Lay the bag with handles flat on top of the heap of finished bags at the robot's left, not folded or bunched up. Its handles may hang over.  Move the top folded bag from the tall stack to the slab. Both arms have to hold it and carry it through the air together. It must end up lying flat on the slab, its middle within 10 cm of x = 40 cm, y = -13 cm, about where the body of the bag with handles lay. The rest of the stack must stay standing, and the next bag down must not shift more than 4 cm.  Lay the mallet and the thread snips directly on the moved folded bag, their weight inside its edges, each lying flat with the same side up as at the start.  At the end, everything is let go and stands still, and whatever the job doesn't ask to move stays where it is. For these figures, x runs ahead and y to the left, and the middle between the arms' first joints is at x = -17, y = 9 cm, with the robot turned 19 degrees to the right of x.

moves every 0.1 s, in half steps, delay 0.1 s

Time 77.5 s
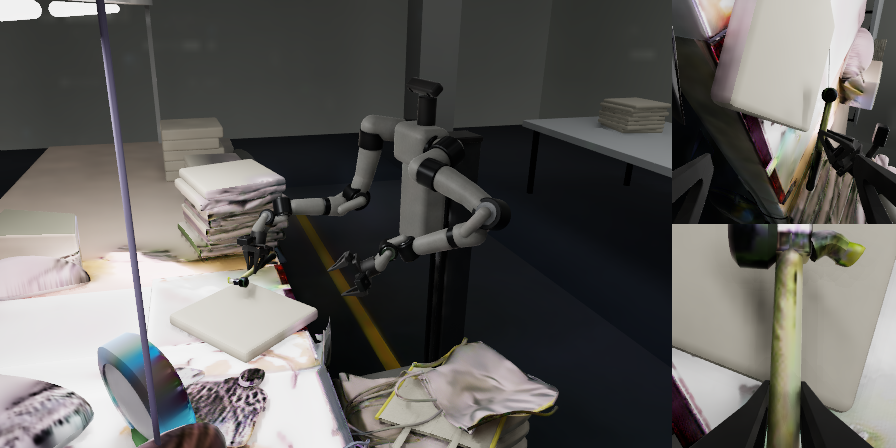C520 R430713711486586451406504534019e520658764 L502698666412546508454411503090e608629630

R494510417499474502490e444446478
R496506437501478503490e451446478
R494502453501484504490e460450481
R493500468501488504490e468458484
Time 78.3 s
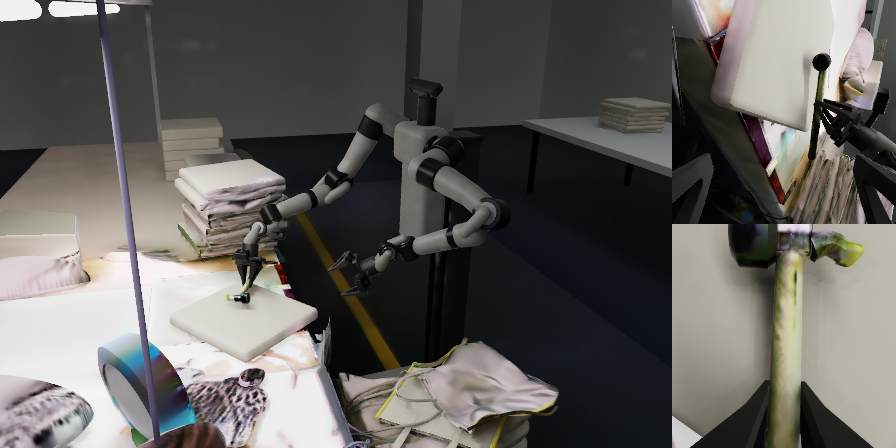C520 R429717694495587451401502513019e505642758 L502698666412546508454411503090e608629630

R501502496
R501500496
R502502494
R501502496
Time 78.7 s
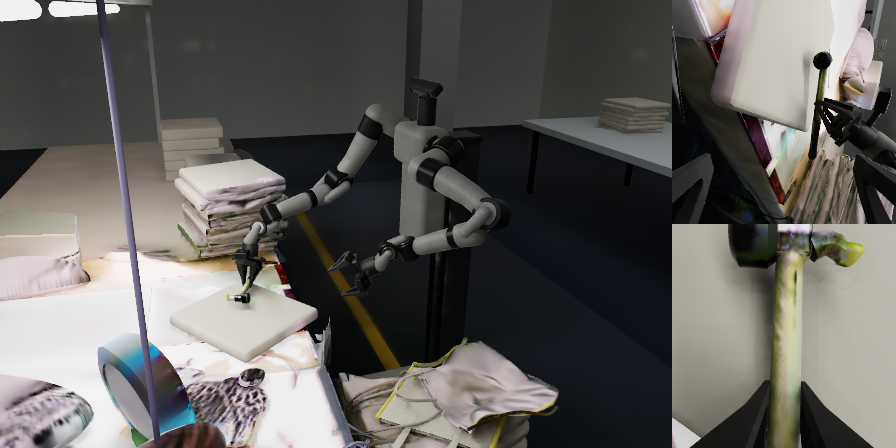C520 R429716694495587451401501512019e505642758 L502698666412546508454411503090e608629630

hold
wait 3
R501512498
R501524498
R499530502
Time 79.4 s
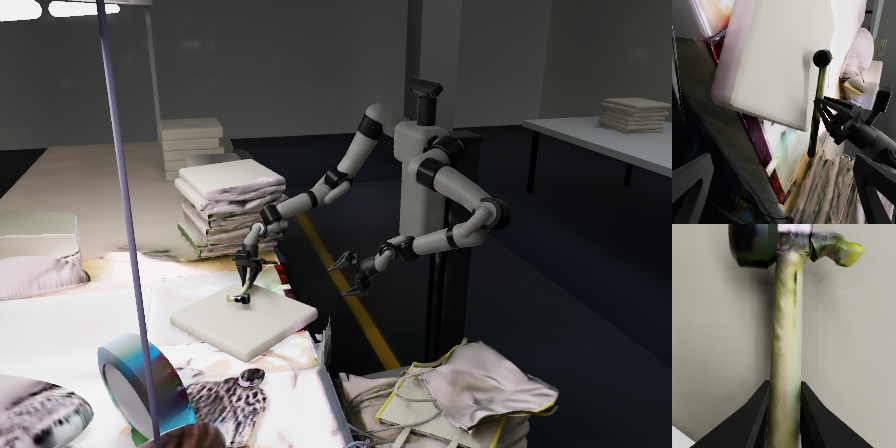C520 R429718692495586449401501512019e505641757 L502698666412546508454411503090e608629630

R494516504501500503525
R494498500501500503525
R496496501501500503522
R498502506502500501505
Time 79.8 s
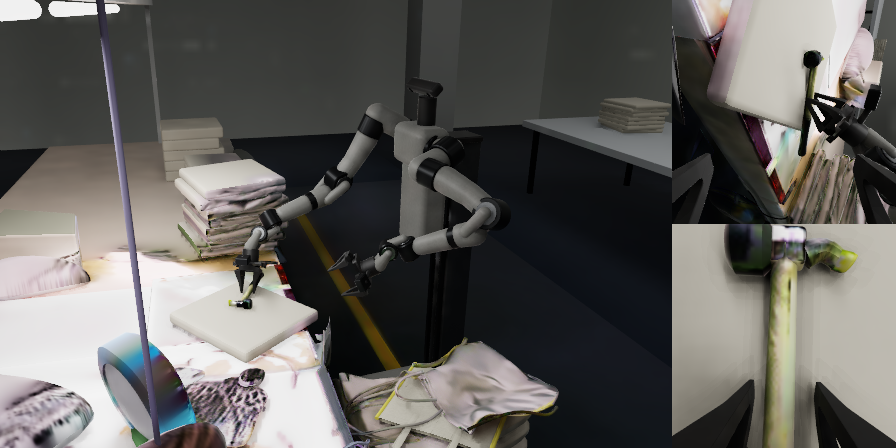C520 R429720692495586449401501512040e505641755 L502698666412546508454411503090e608629630

R501506509
R502506507
R501506509
R500462511503500499507
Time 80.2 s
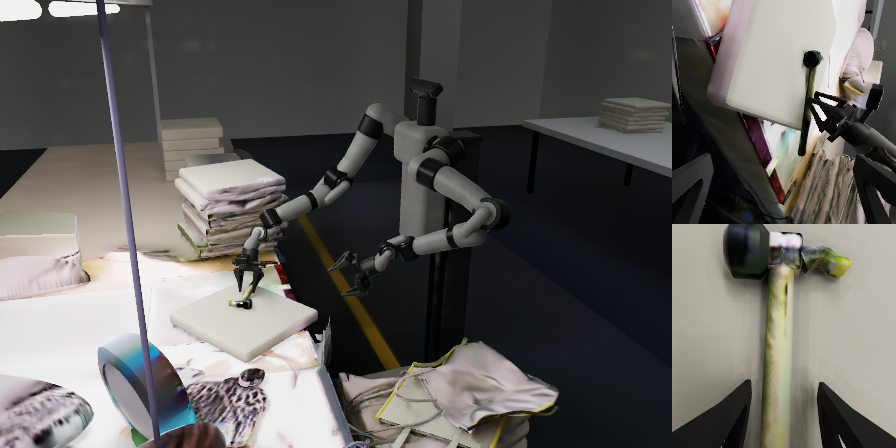C520 R429720692494586449401500512043e505641756 L502698666412546508454411503090e608629630

R502418511503500499507
R497394533499500502525
R494402562500502500522
R499422589503502499533
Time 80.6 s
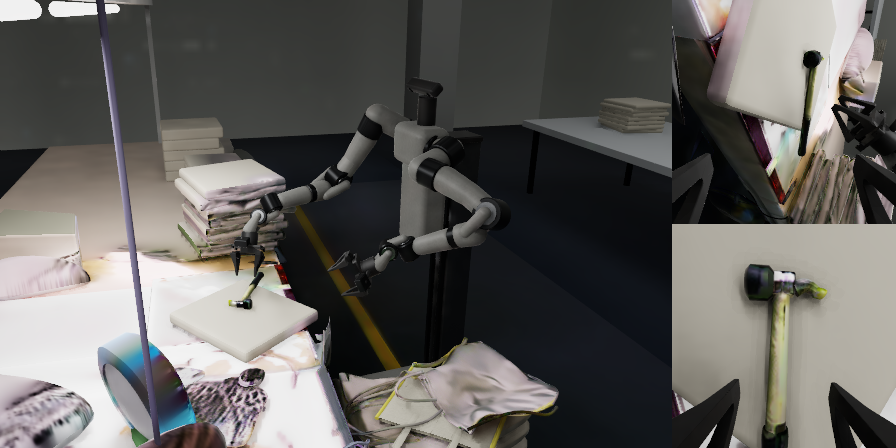C520 R428705692494586449401499511058e505641764 L502698666412546508454411503090e608629630

R504434593503500497522
R504466559503500497512
R500492528
R506504500
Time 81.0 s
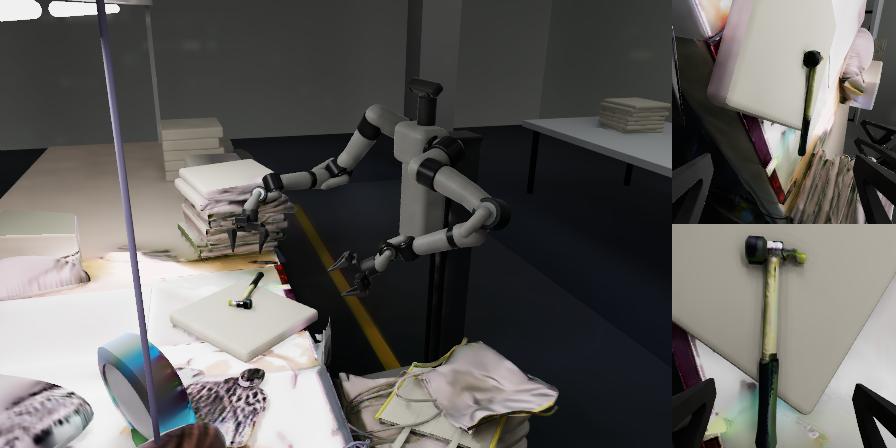C520 R427691708493587450401499512089e505639780 L502698666412546508454411503090e608629630

R509506499
R506504500
R506506500
R505504498
R504502499
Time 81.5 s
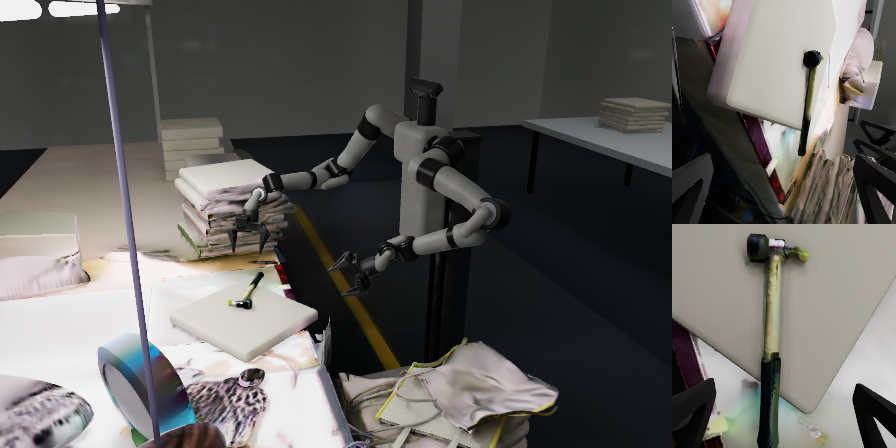C520 R428691708494587450401499512089e505639780 L502698666412546508454411503090e608629630

hold
hold
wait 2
R496500501496504501500e504508499
R485504501488514504500e515524499
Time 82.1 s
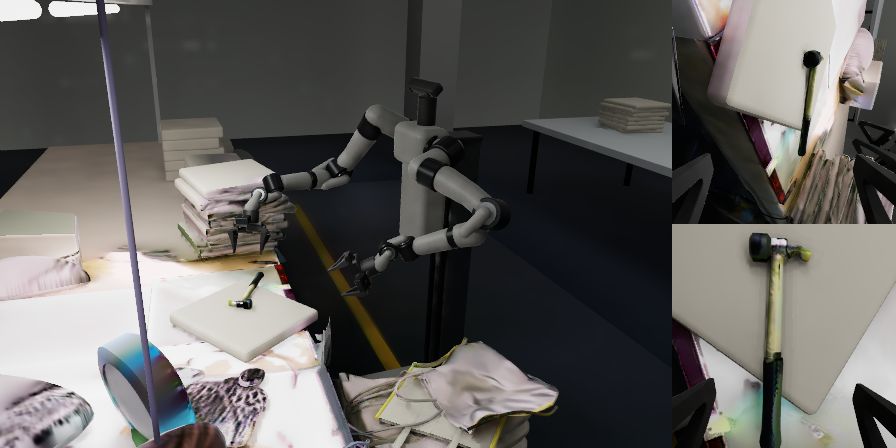C520 R428692708494587450401500512089e506640780 L502698666412546508454411503090e608629630

R469512510478528509500e530544498
R459520525470544512500e546562496
R455536558466558511500e563576496
R457554599469570510500e579580493
